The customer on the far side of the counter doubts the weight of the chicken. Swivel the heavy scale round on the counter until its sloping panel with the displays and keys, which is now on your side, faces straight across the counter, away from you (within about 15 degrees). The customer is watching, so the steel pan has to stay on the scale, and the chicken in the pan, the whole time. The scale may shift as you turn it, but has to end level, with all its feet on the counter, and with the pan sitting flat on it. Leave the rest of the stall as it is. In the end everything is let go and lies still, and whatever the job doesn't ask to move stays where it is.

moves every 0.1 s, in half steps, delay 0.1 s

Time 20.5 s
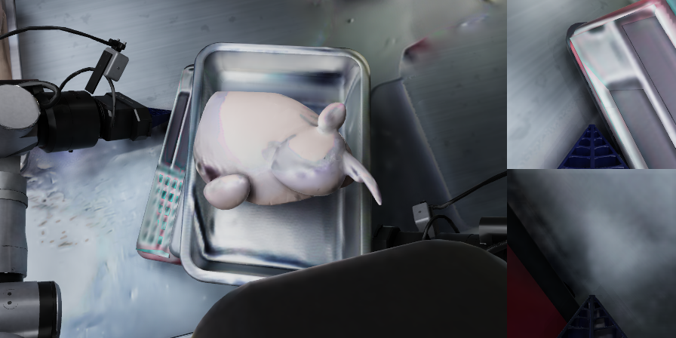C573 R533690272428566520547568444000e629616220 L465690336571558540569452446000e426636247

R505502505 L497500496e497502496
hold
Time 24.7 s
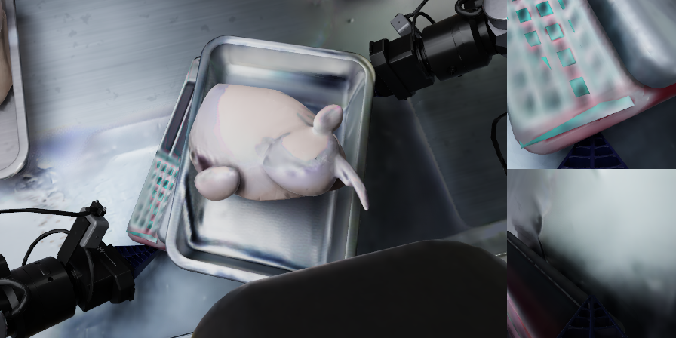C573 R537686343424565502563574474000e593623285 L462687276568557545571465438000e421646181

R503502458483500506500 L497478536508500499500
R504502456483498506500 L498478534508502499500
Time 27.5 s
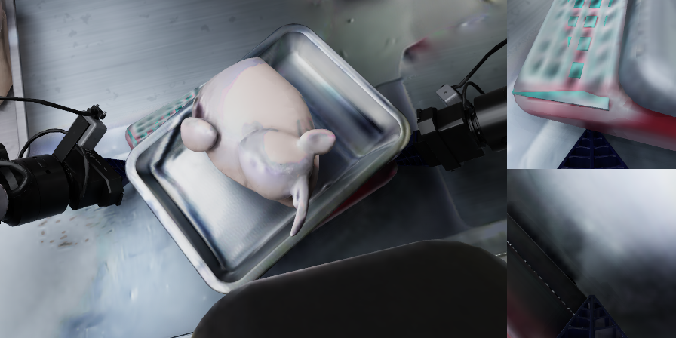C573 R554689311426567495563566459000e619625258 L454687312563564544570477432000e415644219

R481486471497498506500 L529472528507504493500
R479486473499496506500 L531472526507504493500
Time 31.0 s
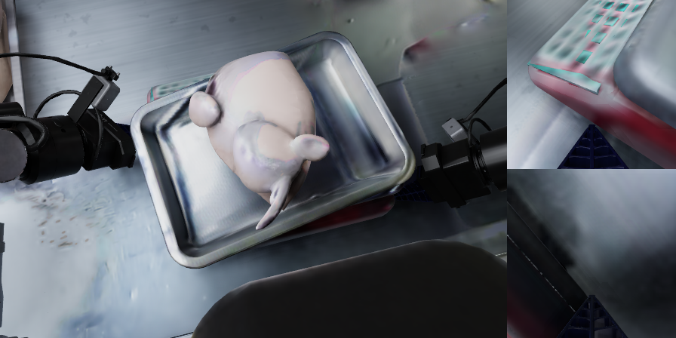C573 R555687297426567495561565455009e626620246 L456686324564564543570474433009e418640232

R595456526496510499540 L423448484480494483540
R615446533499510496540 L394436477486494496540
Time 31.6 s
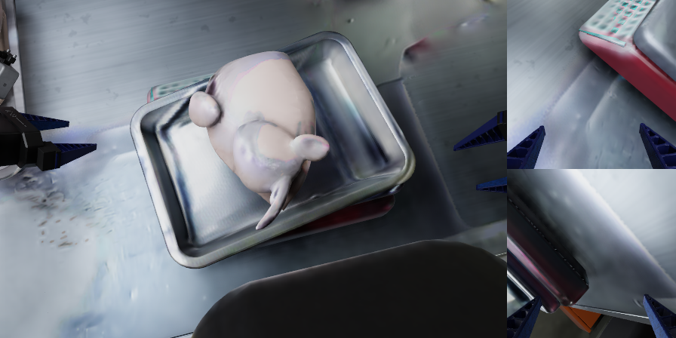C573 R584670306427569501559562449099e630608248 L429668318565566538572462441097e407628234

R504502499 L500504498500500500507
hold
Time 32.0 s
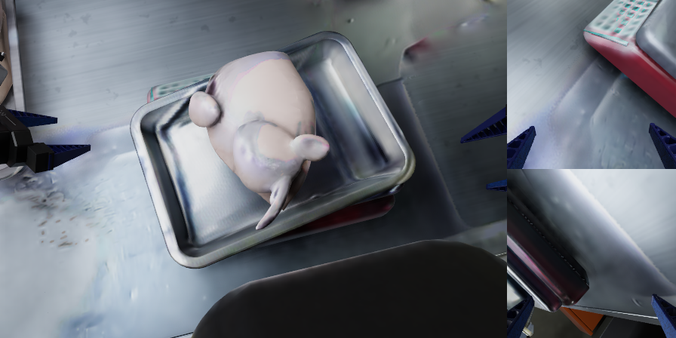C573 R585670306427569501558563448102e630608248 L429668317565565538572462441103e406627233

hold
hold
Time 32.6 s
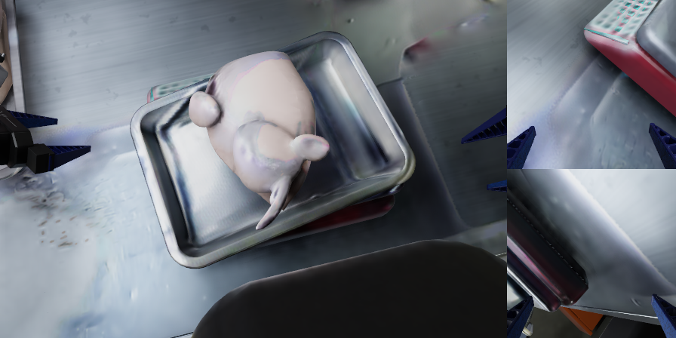C573 R585671306427569501558562448102e630608248 L429669317565566538572462441103e406627233

hold
hold
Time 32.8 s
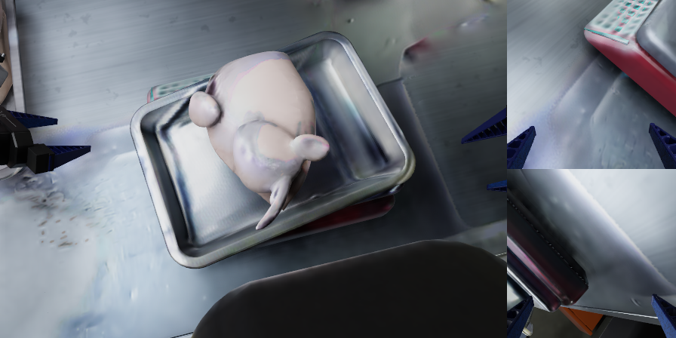C573 R585671306427569501558562448102e630608248 L429669317565566538572462441103e406627233

hold
hold
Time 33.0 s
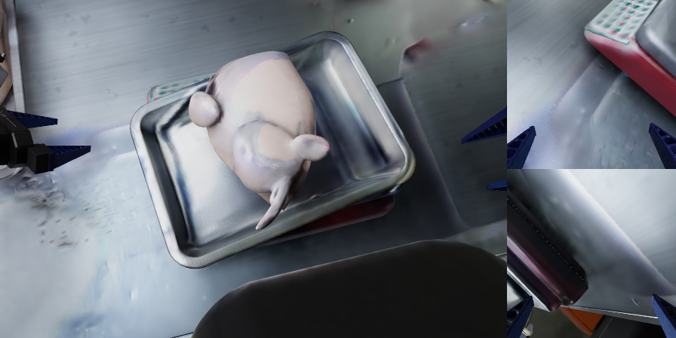C573 R585671306427569501558562448102e630608248 L429669317565566538572462441103e406627233

hold
hold
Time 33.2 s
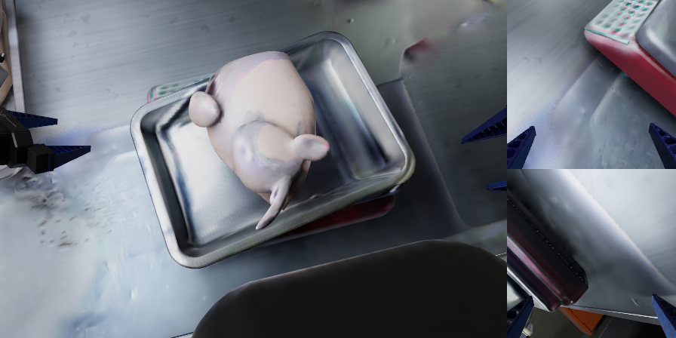C573 R585671306427569501558562448102e630608248 L429669317565566538572462441103e406627233

done
